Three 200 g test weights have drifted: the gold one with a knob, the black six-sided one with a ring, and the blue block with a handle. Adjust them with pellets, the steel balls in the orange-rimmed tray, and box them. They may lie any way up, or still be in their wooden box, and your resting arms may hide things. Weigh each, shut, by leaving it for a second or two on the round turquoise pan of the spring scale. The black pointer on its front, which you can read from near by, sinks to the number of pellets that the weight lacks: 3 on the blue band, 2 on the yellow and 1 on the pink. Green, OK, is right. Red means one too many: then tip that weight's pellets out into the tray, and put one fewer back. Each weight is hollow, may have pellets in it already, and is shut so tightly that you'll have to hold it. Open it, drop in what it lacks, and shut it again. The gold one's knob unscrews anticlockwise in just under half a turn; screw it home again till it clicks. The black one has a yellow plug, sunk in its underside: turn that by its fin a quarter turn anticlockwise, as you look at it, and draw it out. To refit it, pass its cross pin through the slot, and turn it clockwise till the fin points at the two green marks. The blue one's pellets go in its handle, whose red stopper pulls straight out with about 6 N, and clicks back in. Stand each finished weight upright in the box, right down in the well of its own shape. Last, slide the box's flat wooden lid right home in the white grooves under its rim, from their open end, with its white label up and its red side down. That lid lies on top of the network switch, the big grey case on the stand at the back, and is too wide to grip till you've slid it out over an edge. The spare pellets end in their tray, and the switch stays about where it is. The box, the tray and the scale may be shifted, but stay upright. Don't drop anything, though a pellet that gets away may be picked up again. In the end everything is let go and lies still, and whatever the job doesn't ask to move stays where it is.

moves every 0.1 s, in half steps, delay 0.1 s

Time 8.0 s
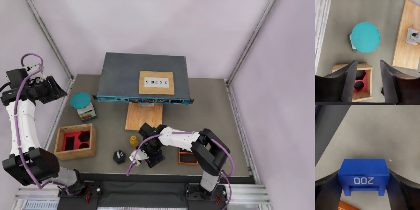C556 R499733321470592477440500580074 L391668374510565575594468514045

R552440467494562531490 L609478444553590548500
R546438462495572534490 L611490445552590547500
R540438461498584533490 L616496443552588547500
R530440462498592529490 L617496441553588545500
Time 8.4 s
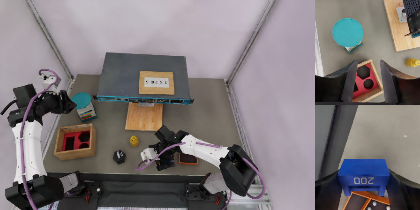C556 R511726314455588485466498594074 L406669362529554579596488473045

R520450477495598525490 L618498440555588544500
R516462488491600520490 L618500440555586542500
R509474505486602517490 L617506441556584540500
R506478517482604515490 L616508443555584537500
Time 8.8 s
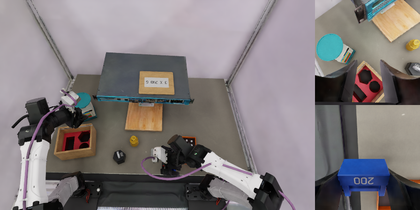C556 R516720307443582504508501600074 L423672352550546573577515438045

R497480530479604513490 L611510445556582535500
R490478538476604514490 L608508445557580534500
R484478546473602512490 L609510444556580531500
R479474550470600513490 L611512440556580531500
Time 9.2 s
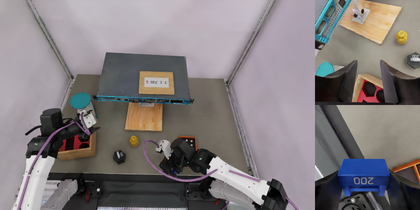C556 R519720306447583517551515585074 L440676342569542559543541420045

R472464558468598512490 L605512442555578528500
R464450565467598514490 L599516445555574528500
R461444570465596513490 L594518454556570527500
R464444569466594511490 L595524461554570526500
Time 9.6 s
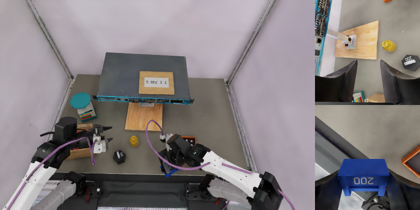C556 R517720309457588518581530550074 L457679330584541535501563422045

R469452565463592509490 L597526474554570526500
R475458562461592508490 L601530487554570526500
R478462561459590507490 L594528500552562522500
R477464558458588509490 L585520504548556517500
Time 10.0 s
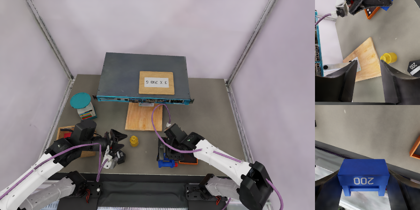C556 R514717317464592516593535504074 L472686323586549511465574442045

R472464558456586510490 L567500507542542507500
R469466556453584511490 L552480508537534500500
R459460553451580510490 L538462510529522493500
R452454549450576507490 L528456511524514490500
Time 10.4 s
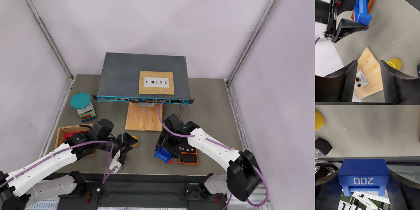C556 R512716323469595506585531458074 L480695323582558499447574460045

R444446540451568505490 L520458509517508491500
R439440532452564503490 L517462507512506491500
R440438522455556498490 L515464506509504491500
R440438510457552495490 L516464504509504491500
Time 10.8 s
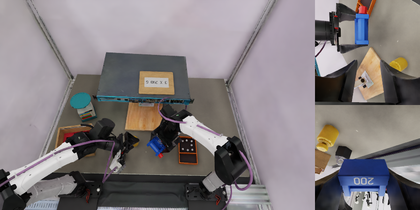C556 R504711330468595494566517427074 L481694323582557499446576465045

R441438499459544491490 L514468503509504491500
R441440488459540491490 L511478501506502494500
R459454484470528492490 L503492502
R480466487481518497490
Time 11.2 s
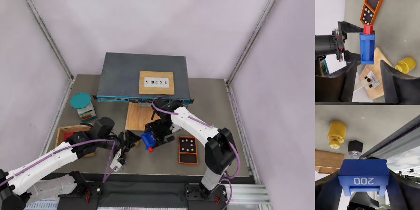C556 R494705332469594483550501413074 L483690324584555500448580469045

R497476489490510497490
R499478493496506500490
R497478498
R494478499
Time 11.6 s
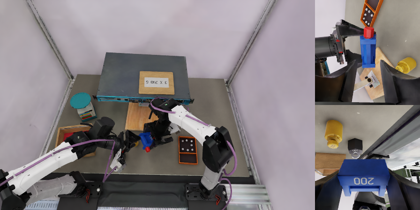C556 R494704331470593479544494410074 L483689324584554500448580469045

R494478499
R496482500
R497488498
R499494497
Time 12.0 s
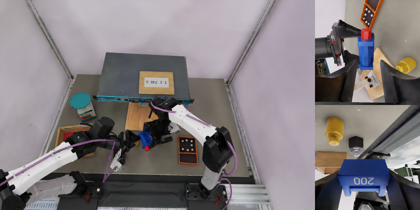C556 R493702331469593479543494410074 L483689324584554500448580469045

R499494497
R500494500
R500496500
R500496500
R500496500
hold
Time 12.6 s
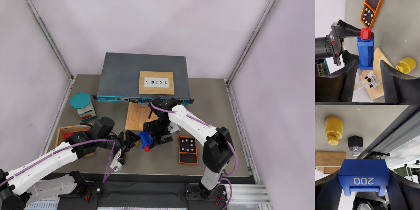C556 R493701330469593479544494410074 L483689324584554500448580469045

hold
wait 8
L513502505
L526504510501502498500
L526504510
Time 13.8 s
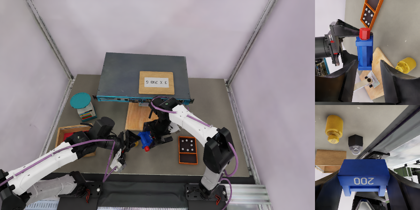C556 R493701330469593479544495410074 L484689324584554500448580469045

L530510512
L526510510
L528512511
L523510508
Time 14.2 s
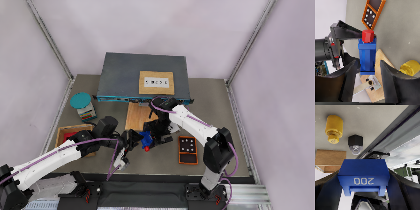C556 R493701330469593479544495410074 L487690325584554499449580469045

L520510509
L517512510
L517516511
L518518512
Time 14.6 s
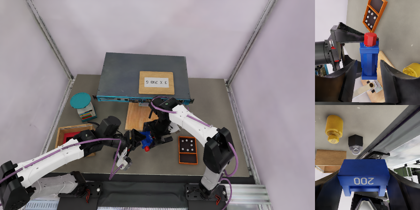C556 R493701330469593479544495410074 L490691326585553498449581470045

L515518510
L510516506
L507512504
L505512503
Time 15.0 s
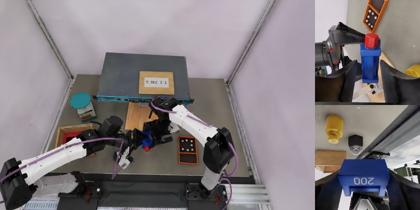C556 R493701330469593479544495410074 L491692327585553499450581470045

L503514502
L503514504
L501514503
L499512502
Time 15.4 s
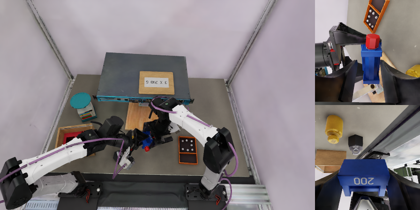C556 R493701330469593479544495410074 L492692327585553499449581470045

L498508499
L499506497
L499506497
L499506497
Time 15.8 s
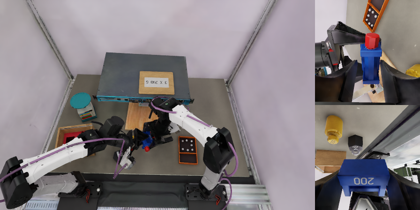C556 R493701330469593479544495410074 L492692328585553500449581470045

L497506498
L497506498
L498506499
L498506499
L498506499
L498506499
L499506497
L498504499
hold
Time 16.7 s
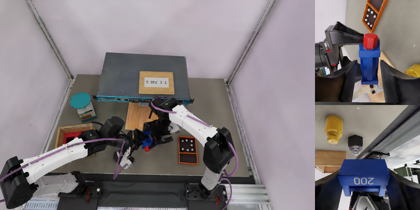C556 R493701330469593479544495410074 L492693328584554500449580470045

hold
hold
L500498500500500500460
L500498500500500500460
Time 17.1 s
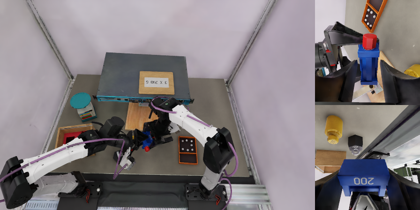C556 R493701330469593479544495410074 L492693327584554500449580470040

L500498500500500500467
L500496500501502498479
L502496501503502499479
L502496501501502498479
L503496499
L500496500
L501496498
L501496498
L503496499
L503498499
L502496497
L501498498
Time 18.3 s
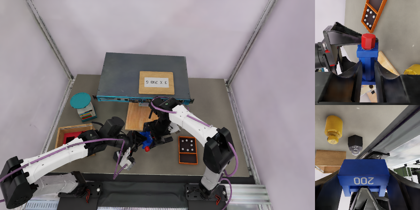C556 R493701330469593479544494410074 L492694327584554499448580470022

hold
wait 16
R501500503500500500515
R499500502500500500515
R499500502500500500515
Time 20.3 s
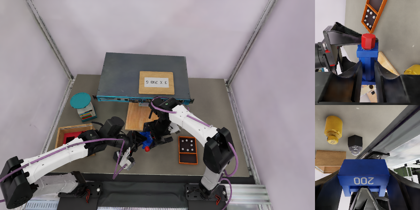C556 R493701330469593479543494410080 L492694327584554498448580470022

L501496503
L501494507
L501494507
L500494509503496502490
R510486508 L455484523492476502490
R518474512 L410476539477456504490
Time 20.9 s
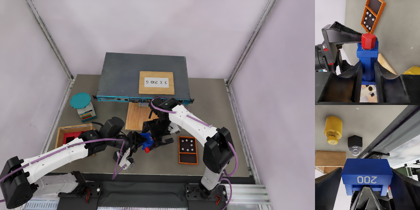C556 R493701330469593479543494410087 L492694326584554497448580470022

R532454520 L369468551463436505490
R545438522501500498500 L348468548454426504490
R587438491515498485500 L336482553446418511490
R618442456527496472500 L328494555439412514490
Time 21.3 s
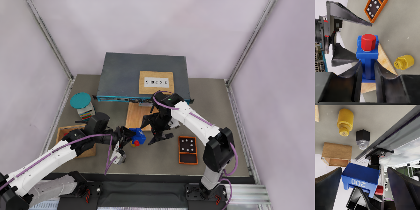C556 R493695335465592484544501410089 L476687333586551511461577450022

R636440452548486467500 L341488540440420510490
R653432464563480464500 L349480526442424506490
R659440481566474459500 L352476519442428502490
R662458492565472454500 L357480515441430499490
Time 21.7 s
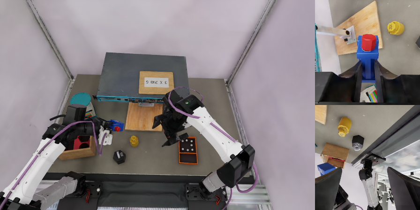C556 R509683329473596503549517415089 L450684344572559535487562422022

R652472498558476452500 L360486514438428496490
R643476502553478454500 L365488508440428492490
R617480503543482460500 L372486512444426490490
R596484505536486465500 L376486518446424491490
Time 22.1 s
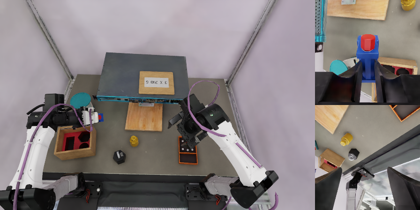C556 R528675328485594529562532429089 L426680352557568546520543412022

R567498507523492471500 L388486534447420493490
R544506506513496477500 L396486548446416495490
R533510507507500483500 L417488568447412496490
R526510507505504487500 L427490583448408494490
